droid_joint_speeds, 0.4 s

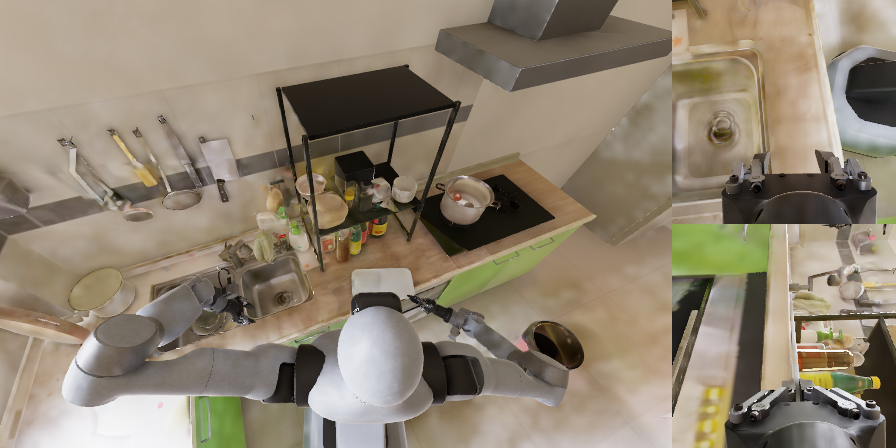R joints -64 26 -13 75 -69 34 60, 375 -261 7, 50 86 0, 0 1 100, 5. L joints 55 44 16 -117 -54 -10 43, 258 399 140, 9 -33 -94, -97 -26 0, 54. Camera -120 68 1167, 63 0 -78, -2 -100 -1

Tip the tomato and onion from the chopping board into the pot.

[0.02, -0.01, -0.03, -0.01, 0.01, 0.01, 0.02, 0.47, 0.00, 0.00, 0.00, 0.00, 0.00, 0.00, 0.00, 0.39]
